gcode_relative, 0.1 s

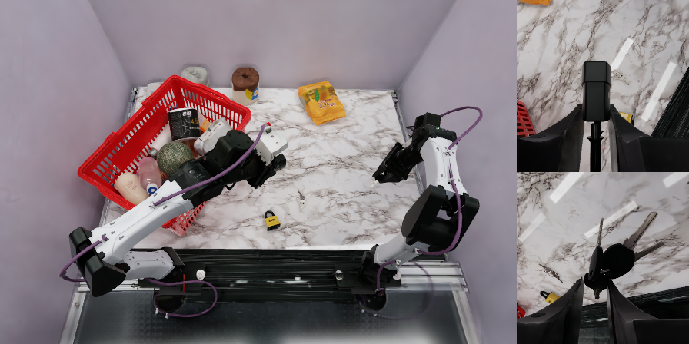R 288 -360 132, 20 12 -97, -61 -76 -22, 25. L 230 8 284, 48 -74 -47, -84 -54 -1, 24. Camera -151 56 973, 47 -2 -88, 0 -100 2

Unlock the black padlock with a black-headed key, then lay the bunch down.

T1 G91 G1 X-3.4 Y-8.1 Z-4.8 A-0.9 B1.2 C0.1 S0.0
T2 G91 G1 X0.0 Y0.0 Z0.4 A0.8 B-1.5 C-1.1 S0.0
